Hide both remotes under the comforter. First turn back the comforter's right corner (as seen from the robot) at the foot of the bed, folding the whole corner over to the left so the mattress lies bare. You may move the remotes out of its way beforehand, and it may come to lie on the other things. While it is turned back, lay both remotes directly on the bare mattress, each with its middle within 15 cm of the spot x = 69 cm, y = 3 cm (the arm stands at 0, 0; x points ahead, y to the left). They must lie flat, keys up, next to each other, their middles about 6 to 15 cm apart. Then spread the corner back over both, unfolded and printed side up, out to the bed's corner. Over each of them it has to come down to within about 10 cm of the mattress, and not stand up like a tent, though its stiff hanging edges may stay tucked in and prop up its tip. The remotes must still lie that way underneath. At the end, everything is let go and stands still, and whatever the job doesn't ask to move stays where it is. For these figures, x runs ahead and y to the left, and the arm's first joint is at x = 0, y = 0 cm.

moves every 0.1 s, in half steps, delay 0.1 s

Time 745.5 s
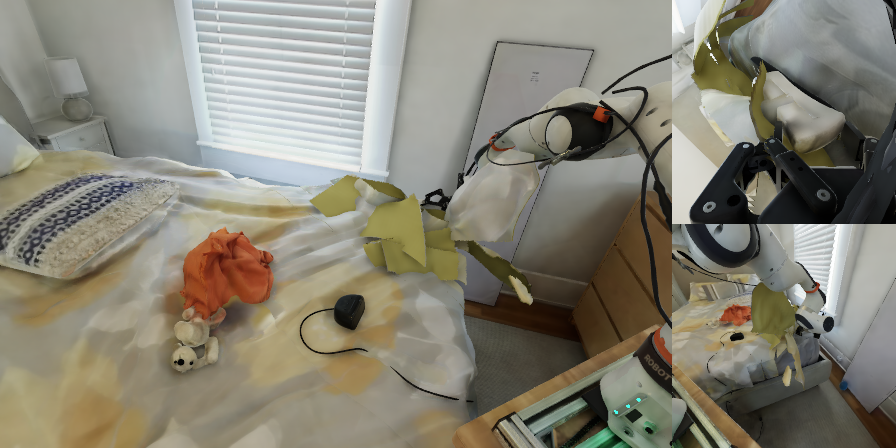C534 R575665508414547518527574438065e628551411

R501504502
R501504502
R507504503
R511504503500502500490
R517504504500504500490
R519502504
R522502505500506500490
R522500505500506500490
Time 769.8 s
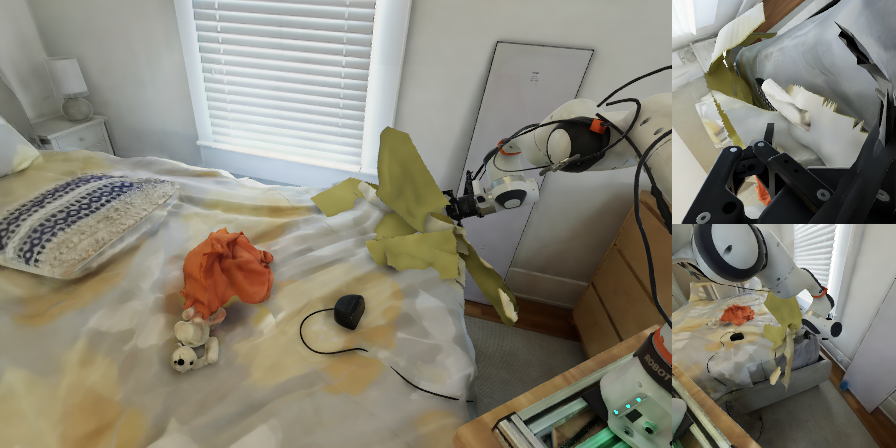C534 R585669516415548524531581450080e632557412

R492472491483518506495
R492472491483518506495
R493480493489514505500
R498488497495512503500
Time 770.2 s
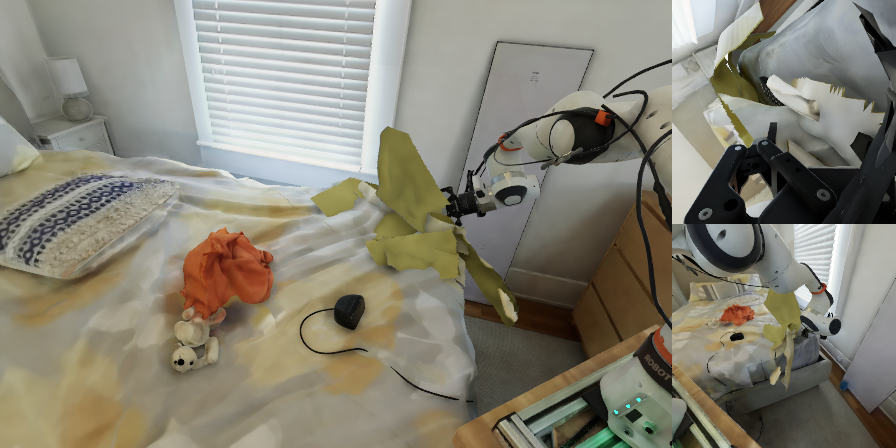C534 R584665515415548524526577442075e631553411

R499492498498508501500
R499496498498508501500
R498496501498508501500
R498496501499506503500
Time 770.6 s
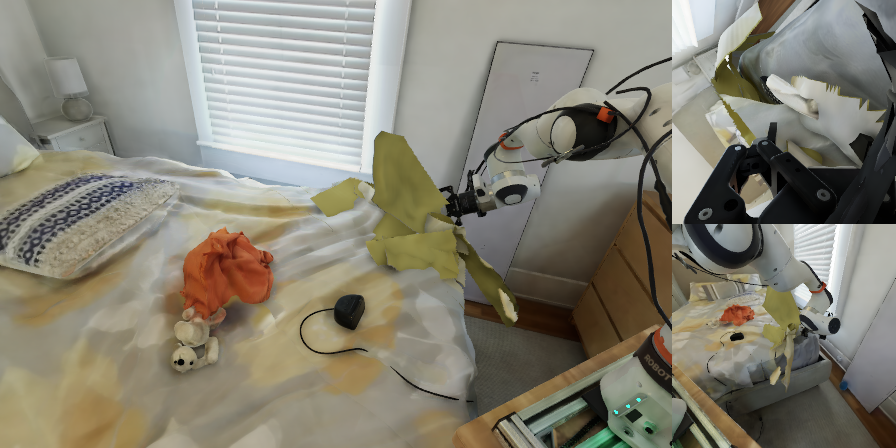C534 R584665514416548525525576440075e631552411

R498496501
R498496501
hold
hold
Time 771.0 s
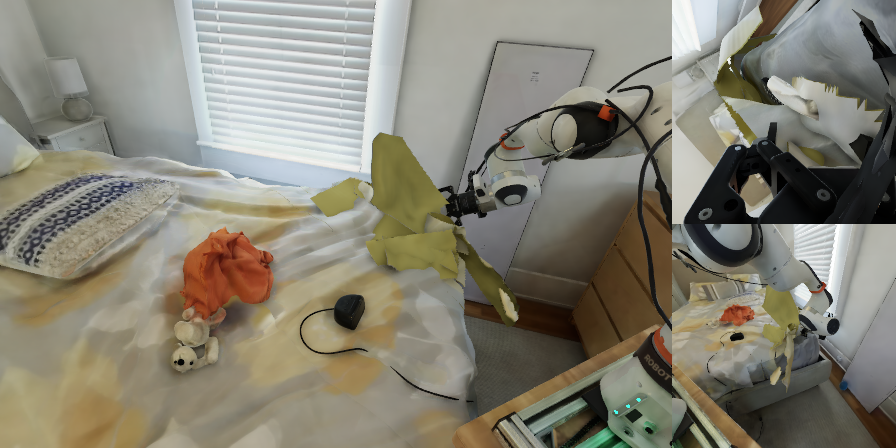C534 R584665514416547527523576439075e631551411

hold
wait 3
R500494500
R496490498
R495484496
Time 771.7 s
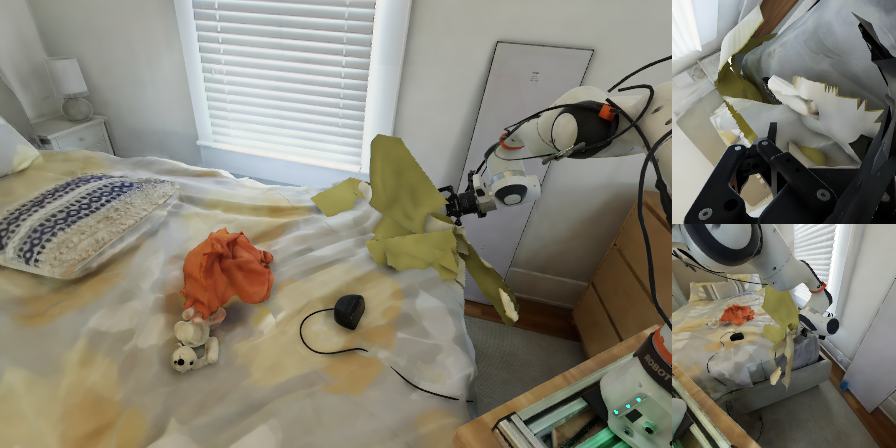C534 R583664514416547527523576439075e631550411

R494482494
R496480493
R496482493
R497482492
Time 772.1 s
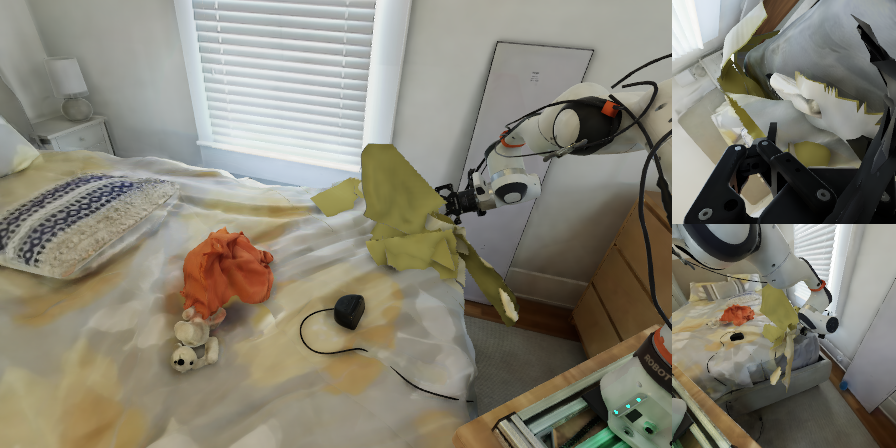C534 R582662514416546527522576439075e631548411

R496482490
R496484490501500497495
R496482490501500497495
R497488492
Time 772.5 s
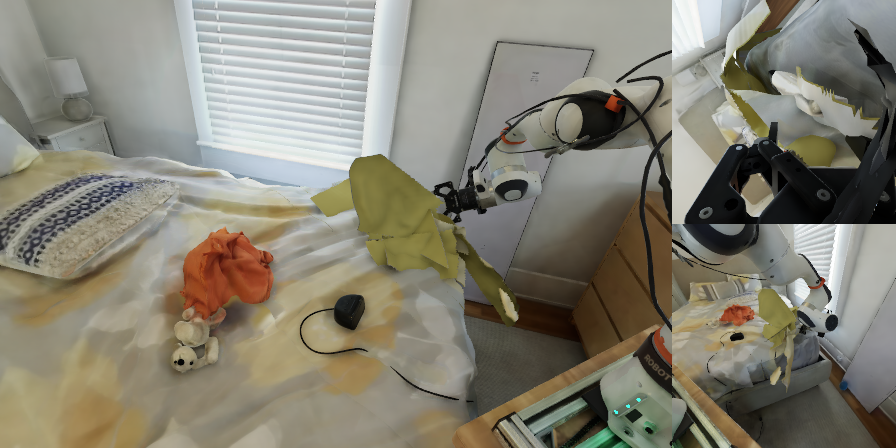C534 R582659513416546527522576439071e631546410

R499492494
R500496496
R500498496
R500500496
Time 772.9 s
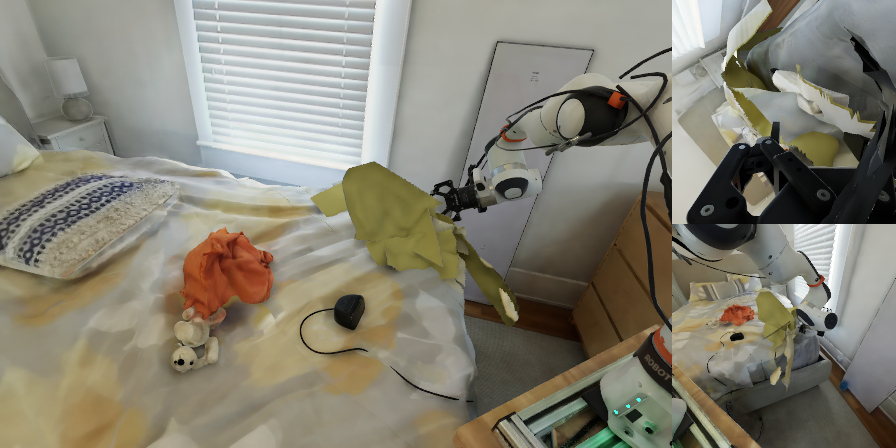C534 R581658513416547527523576439070e630544410

hold
hold
hold
hold
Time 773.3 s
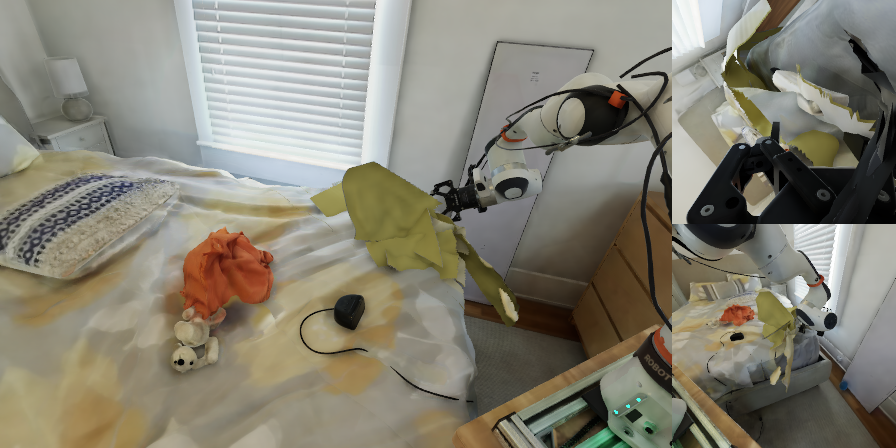C534 R581658512416547527523576439070e630544409

hold
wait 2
R496502498
R492504495
R486504492
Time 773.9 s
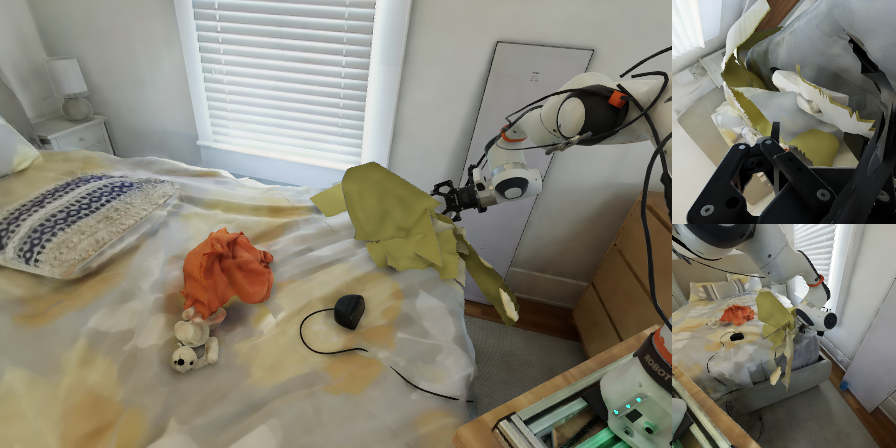C534 R581658512416547527523576439070e630543409

R483506492
R481510493
R482514497
R486518500498502501506
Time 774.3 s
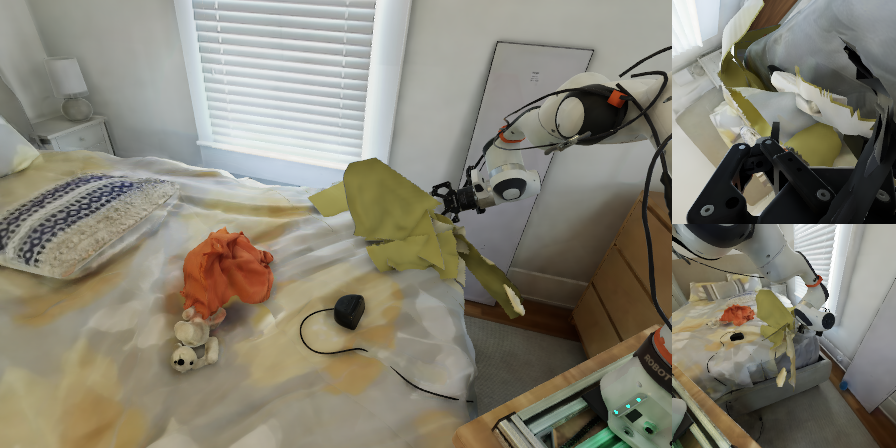C534 R579659511416548527524576439070e629543409

R489524505497502502506
R490528506497502502507
R492534510
R491538513495502503505
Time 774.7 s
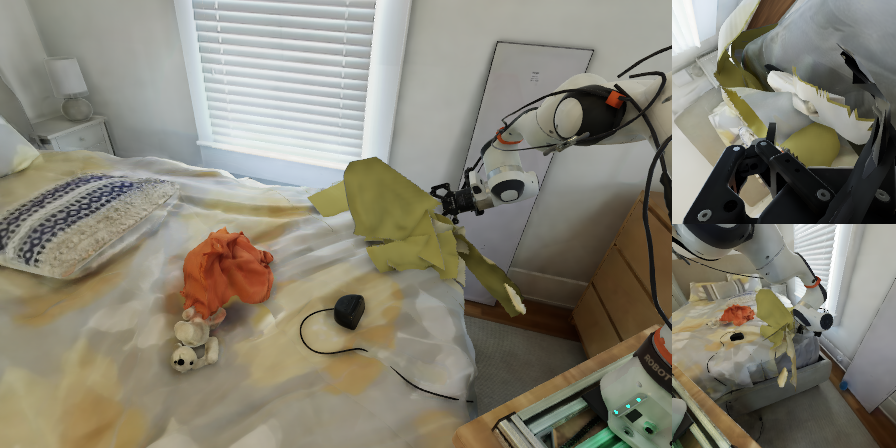C534 R578660510416548527524575439078e628544409

R490538518495502503500
R490540522495502503506
R490538525494502506500e513558513
R493532526496502505500e514552510
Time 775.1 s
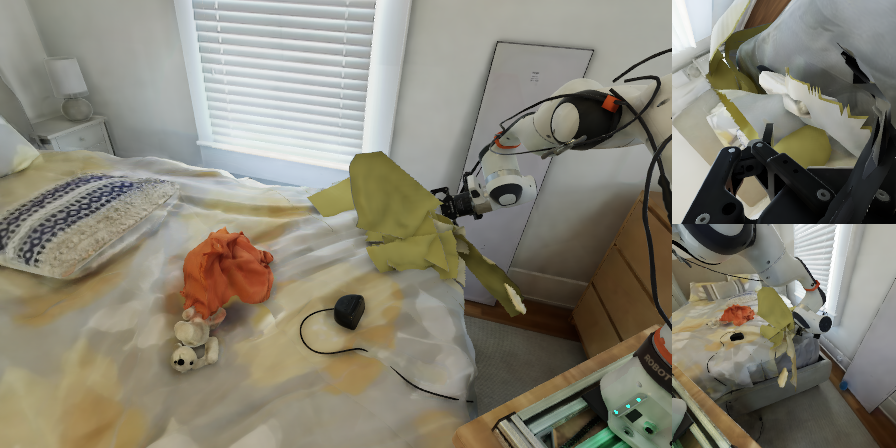C534 R578664509416548526524574438084e628546410

R490526522496502505500
R489522521
R487516517
R486514516
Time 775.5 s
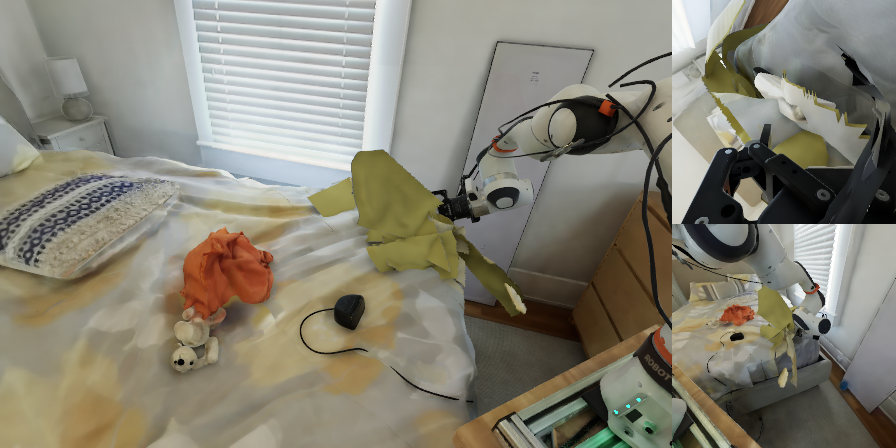C534 R576666509416548526523574437086e628549410

R484514512
R481514512
R487514513
R490514514
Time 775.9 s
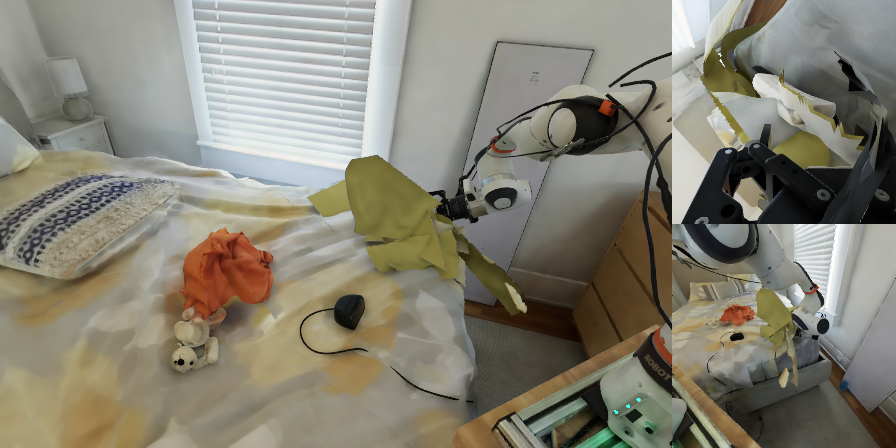C534 R575667509416548526523574437086e628549410

R491512513
R492512514
R492512514
R492510514
R493510511
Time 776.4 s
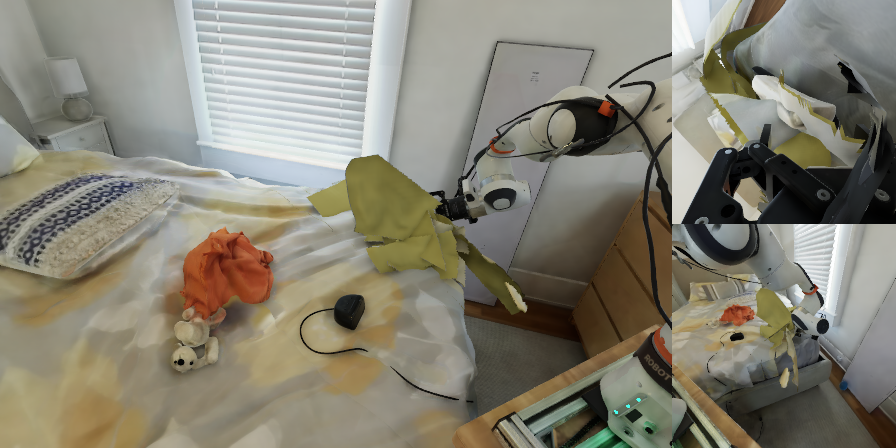C534 R574667509416547526522574436086e628550410

R497508507
R499508503
R502506499
R501504497
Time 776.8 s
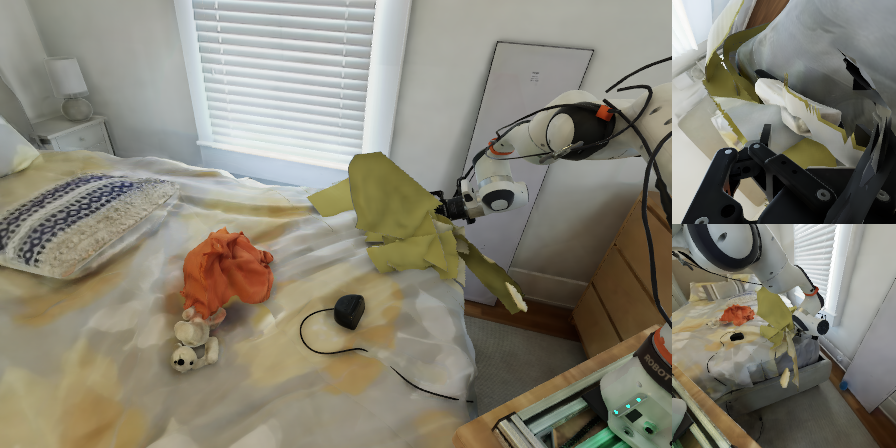C534 R573668511415546526520574436086e628552411

R501502494
R501502494
R501500494
R501500494
R501500494
R501500494
R501500494
R501500494
R513500501
R523500507
R535500514
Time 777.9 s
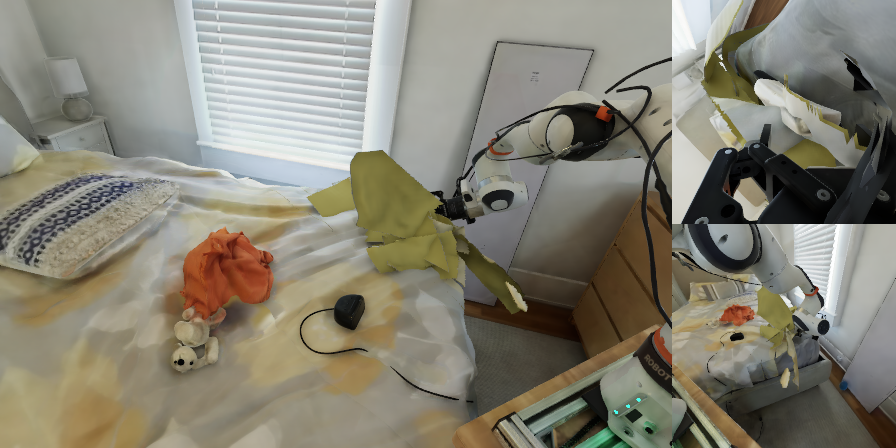C534 R574668511415547526521574436086e629552411

R543500520
R547496527
R547490534
R548482539504502502495
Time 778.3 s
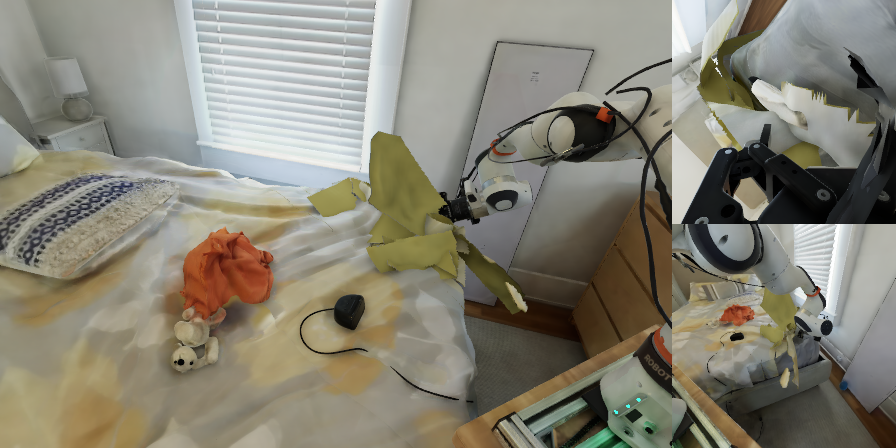C534 R579670511417549525524573435086e630553411

R548478543507500503495
R550470546512498500486
R553464547515498498489
R550456546519494493481
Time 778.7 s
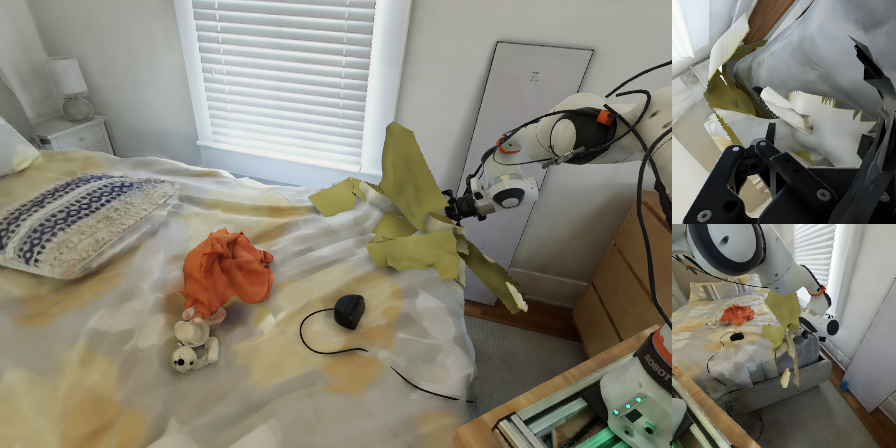C534 R585669515418551526525574437073e632554412

R545450545523490488488
R534444540526482481479
R528438537529476475488
R520434532529474470479
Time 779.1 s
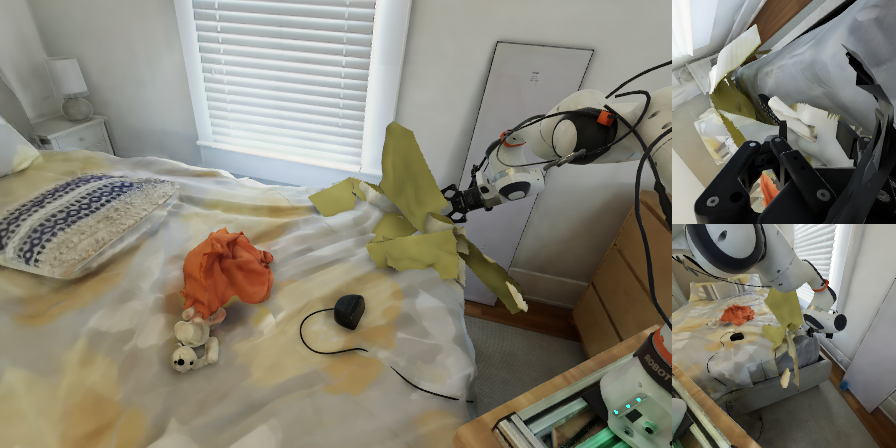C534 R592665520421555527534577446051e633553412

R515432531529472468489
R514432529531472466478
R514432529531470466488
R515434528531470466478
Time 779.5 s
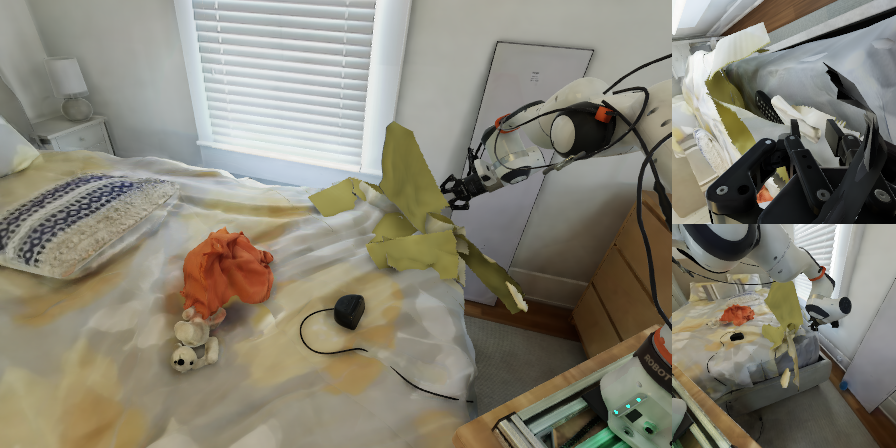C534 R593658524427564523554575462028e630549411

R517434527531470466488
R518436529528472466477
R517436527528472466488
R513448520521480477489
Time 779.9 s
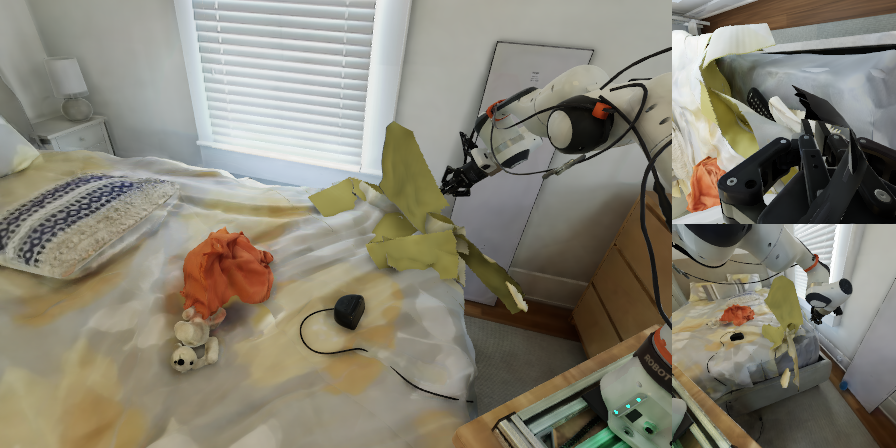C534 R595651527436574521572567481006e626545409

R508462514514488489500
R510476508510494496500
R512484504506496499500
R512484504
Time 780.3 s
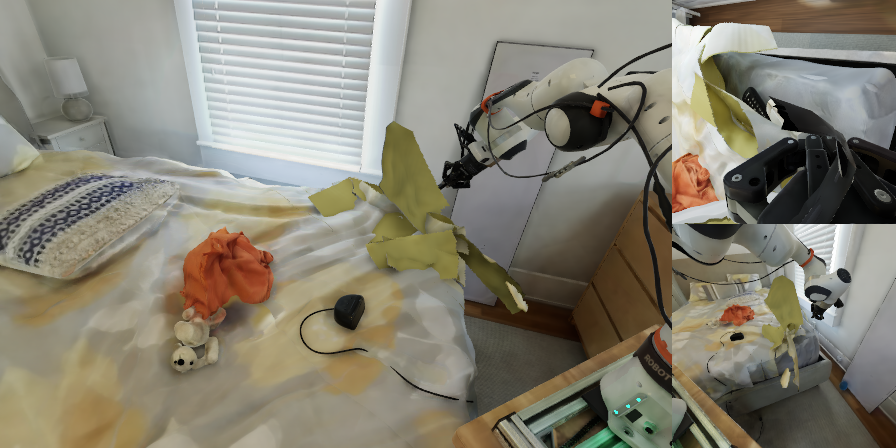C534 R595647529441578522578562490000e624543408

R507484503
R498486501
R494488499
R493492497
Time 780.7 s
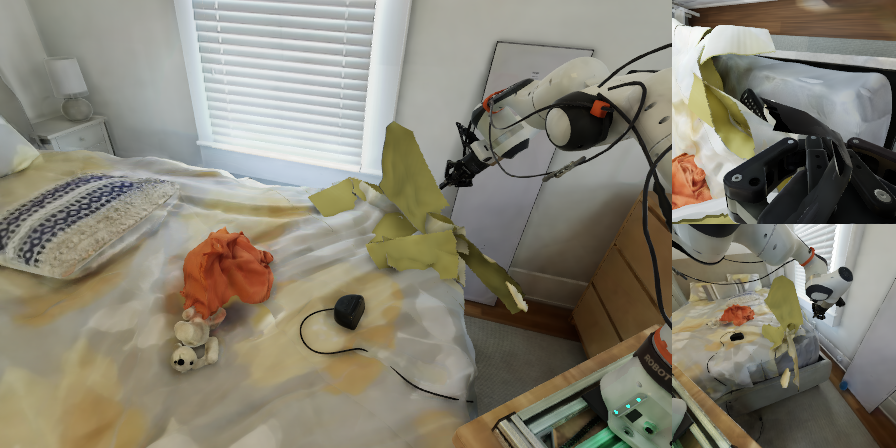C534 R597646530442578523579561492000e624543408

R495496496
R495498496
R495498496
R498498497
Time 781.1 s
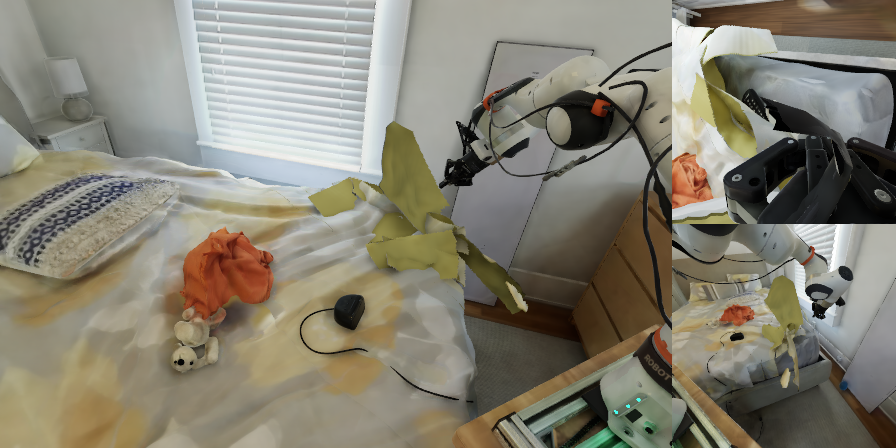C534 R597646530441578523578562492000e624542408

hold
hold
hold
hold
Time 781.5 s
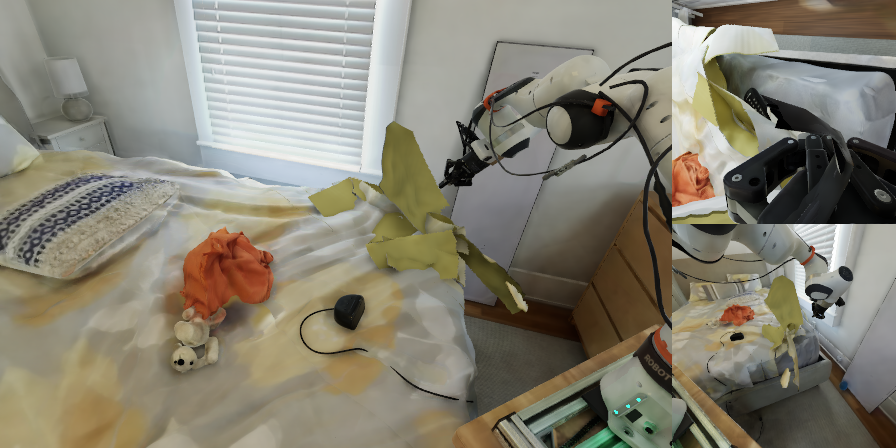C534 R596645529441577523578562492000e624542408

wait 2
R500502500527464490500
R500502500556428479500
R500502500578402470500
R500502500583394467500
R500502500564418474500
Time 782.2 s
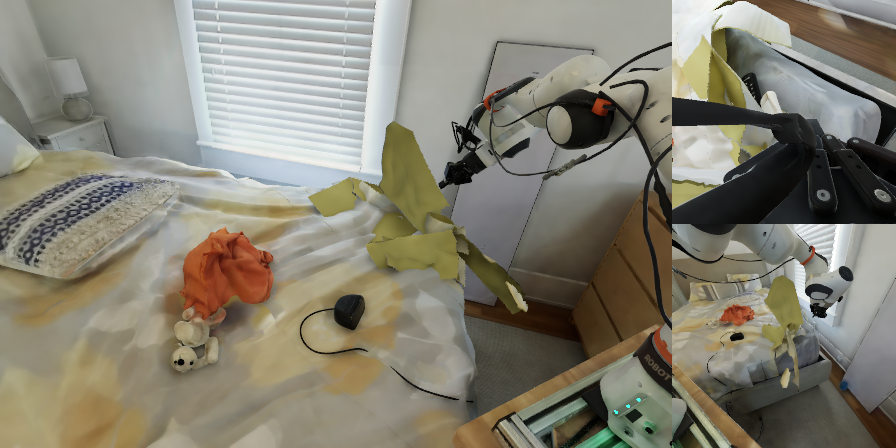C534 R596645529440577523579551535000e624542408

R502500503567416472500
R505502504575406469500
R507502503586392465500
R508502505588390464500
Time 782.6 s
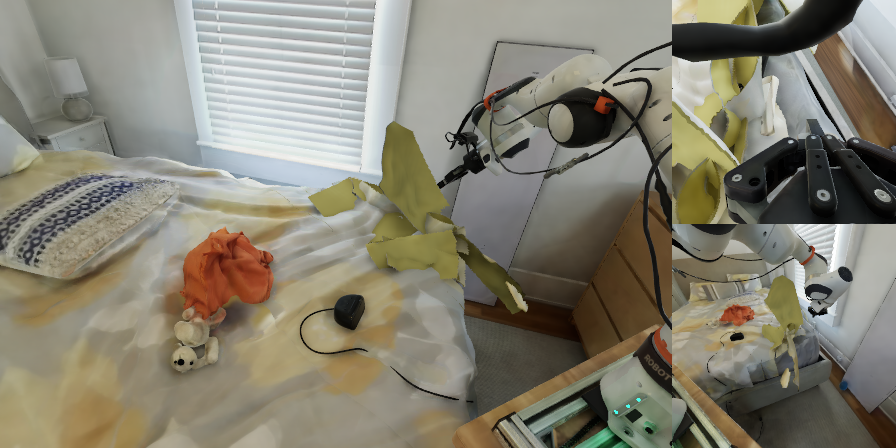C534 R595645529439576523555519581000e625541408

R509502504567418472500
R508502505569416471500
R508502505576406467500
R507502503585396463500
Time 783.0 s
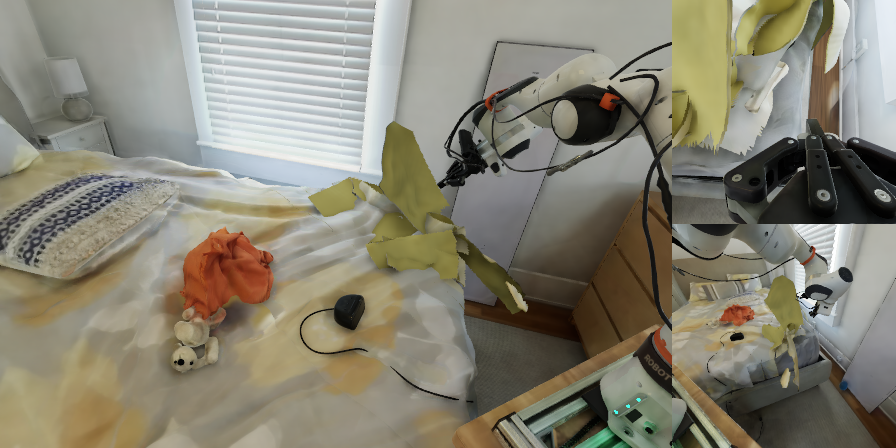C534 R595645529439576523509478597000e626541408

R509502504565422471500
R509502504566418470500
R512502504576408467500
R510502505587394462500
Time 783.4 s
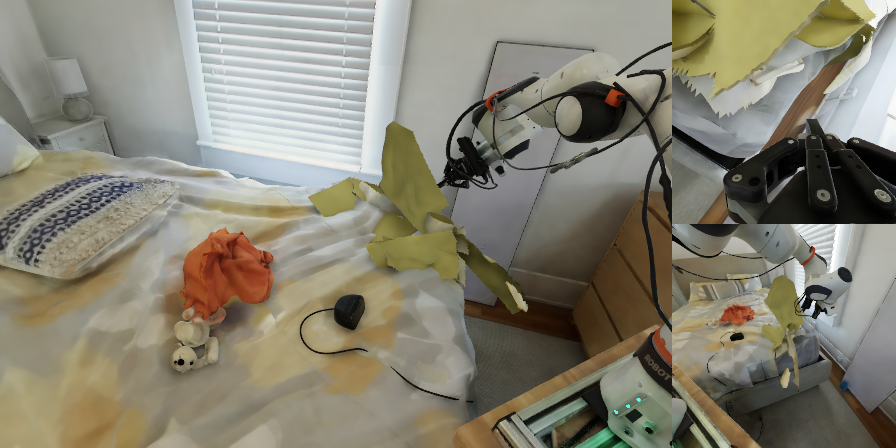C534 R595645529439576523462446575000e628541408

R510502505590390463500
R512502504566418470500
R513500506569416471500
R514500508579406467500
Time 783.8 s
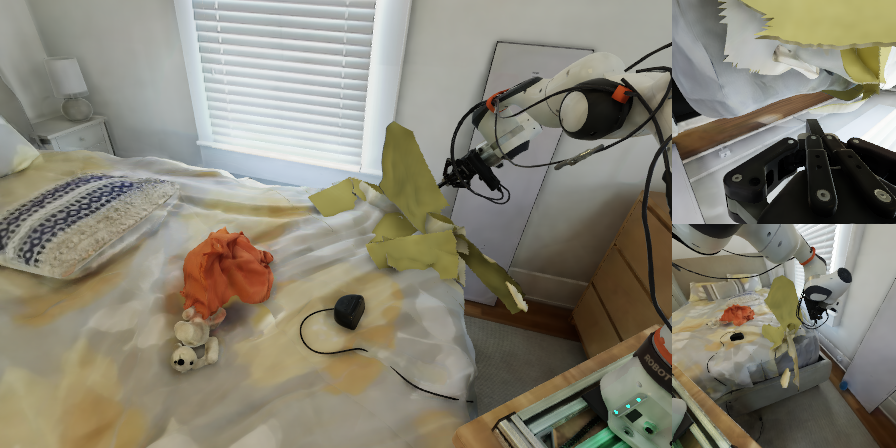C534 R595645528438575522427434521000e630540408

R513500509590392463500
R514500508595386459500
R514500508595386459500
R514500508571416470500
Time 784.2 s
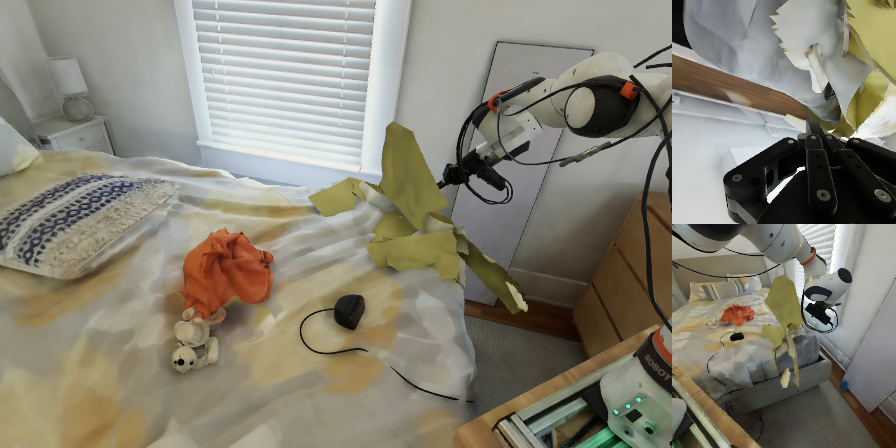C534 R594645528438575522425452454000e632540409

R515498509572414469500
R516498511580406466500
R516498511590394463500
R516498511596388461500
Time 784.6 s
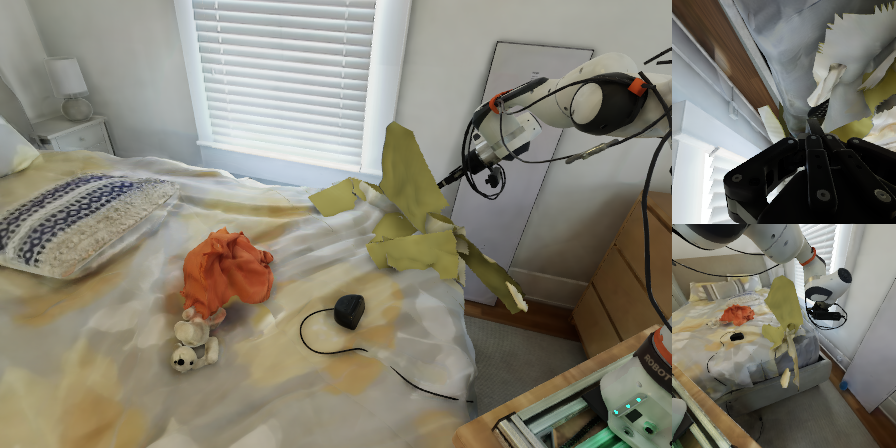C534 R594646527438576521455488411000e635540409

R519498512599384462500
R520498513599384462500
R520498513572418472500
R520498516543454482500
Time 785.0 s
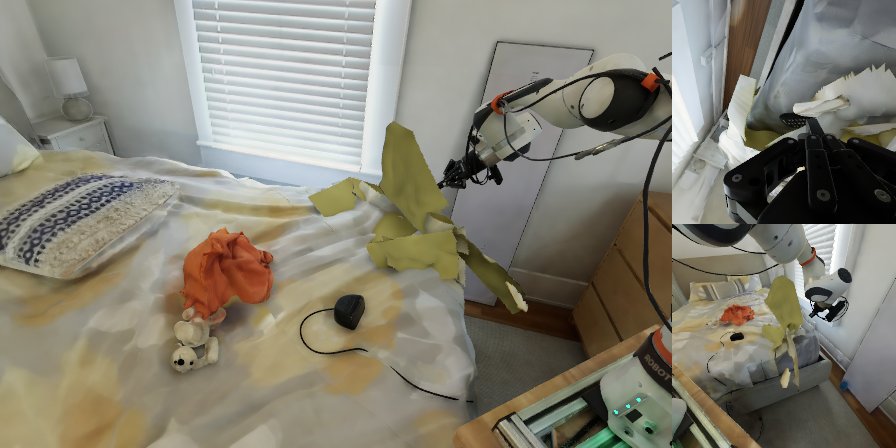C534 R594646527438576520514536408000e638540409

R520500516521482489500
R520500516512494493500
R518500517507500493500
R521500518506502494500
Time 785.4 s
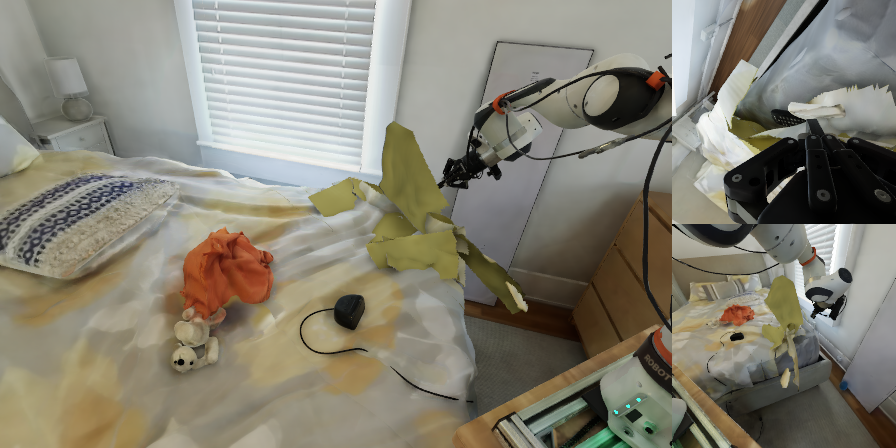C534 R594645527438576520529546416000e640540409

R517500515504502495500e517506501
R512502511
R507502507
R502506503
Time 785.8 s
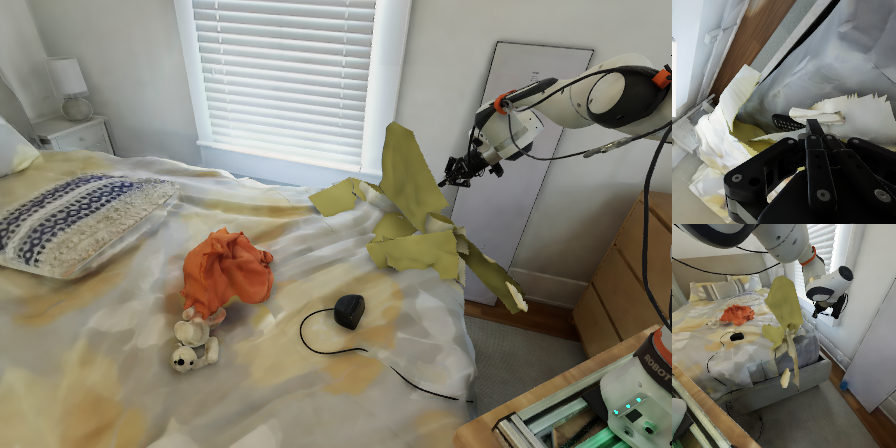C534 R596645529440577522531548418000e641540409

R499508503
R495506503
R495502503
R498500504
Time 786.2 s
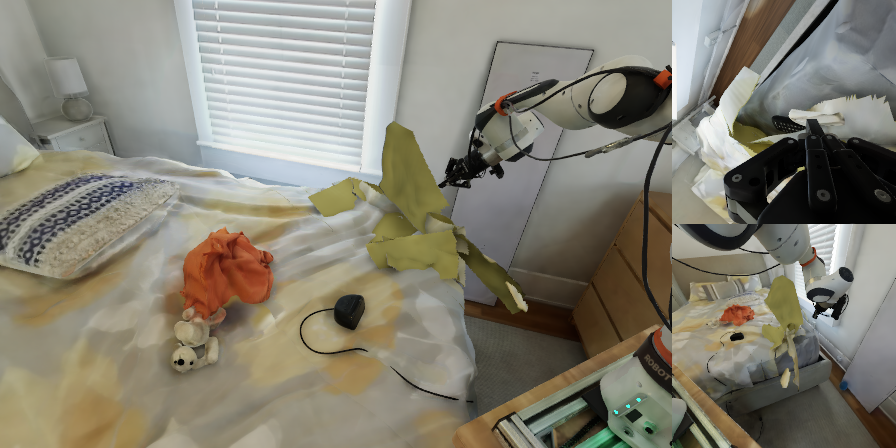C534 R597646529440577522529547417000e642541409

R500498504
R500498504
R500498504
hold
hold
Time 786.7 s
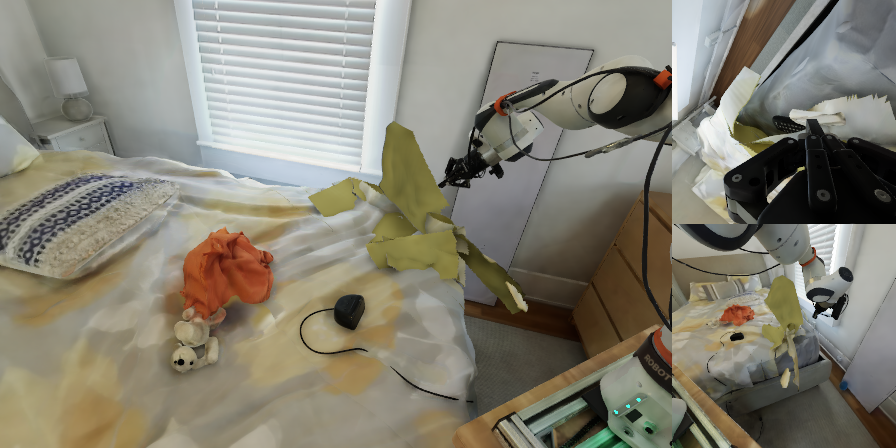C534 R597645529440577523529547417000e642541409

hold
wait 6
R481516500
R459534502501496497500
R441548504501492497500
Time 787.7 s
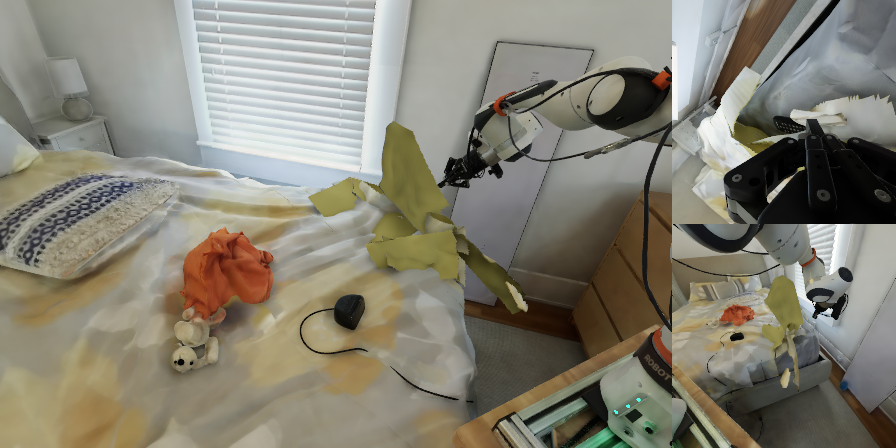C534 R595646529440577522529547417000e641542409

R432558507501492494500
R430562513501492494500
R435560517504494495500
R445556518503494498500
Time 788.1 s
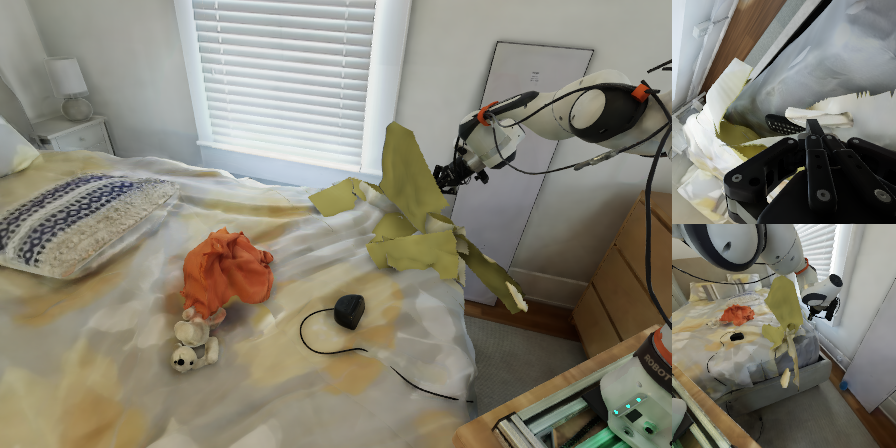C534 R585654528441578519535546418000e636549411

R456554516
R469550515
R477546512
R482542509
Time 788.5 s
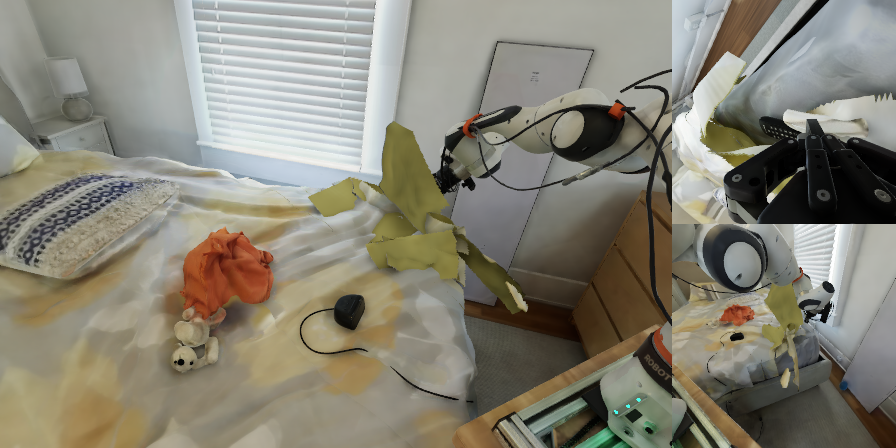C534 R577662528441579517538546419000e631558412

R484540508
R485536507
R487534506
R490528506
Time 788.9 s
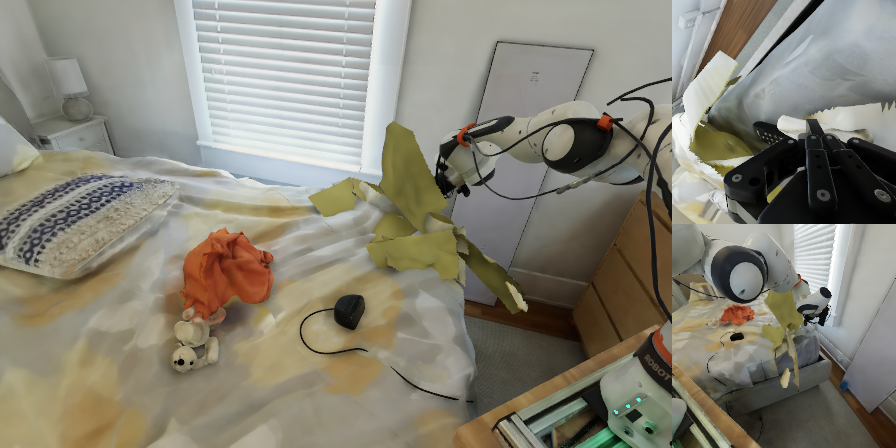C534 R574668528441579517538546420000e629564412

R494518509
R495514508
R495512508
R495514508
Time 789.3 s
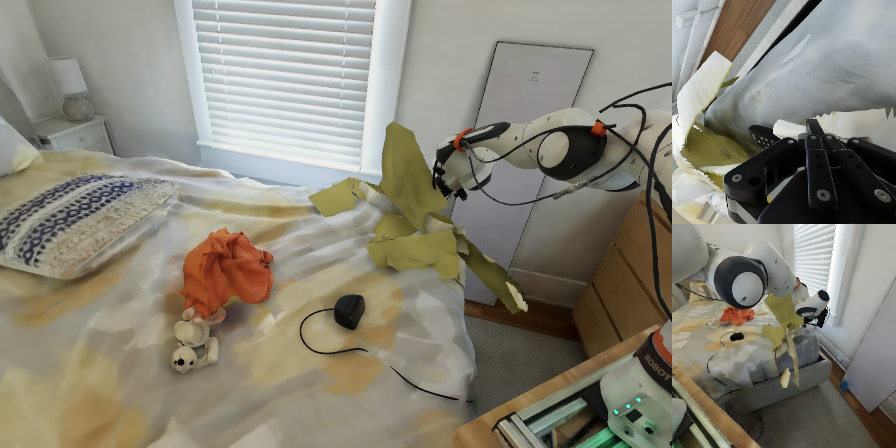C534 R573671528441579517538546420000e628567412

R493518504
R492522503
R491520501
R493516500
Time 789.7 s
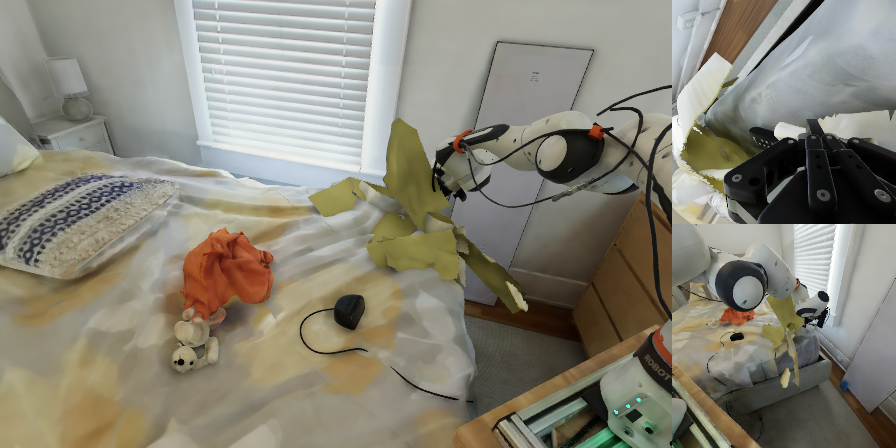C534 R572672528441579518538546420000e628569412

R493514500
R492514498
R493512497
R493512497
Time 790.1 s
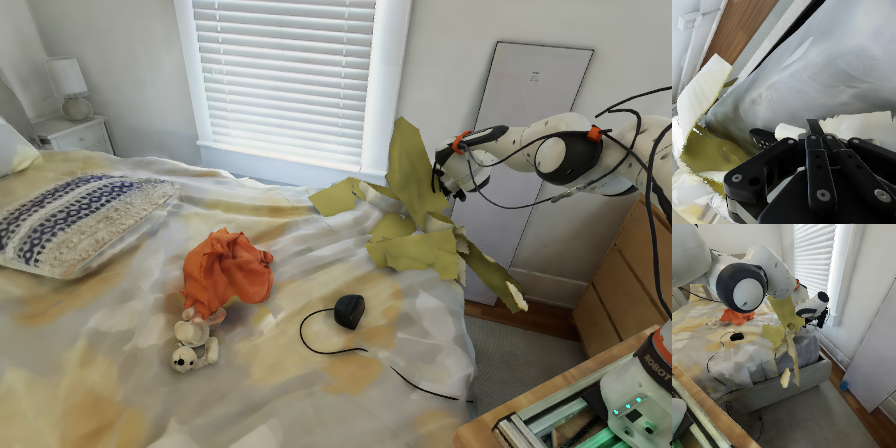C534 R572673529441579518537547420000e628570411

R493512497
R493512497
R493510497
R495510496
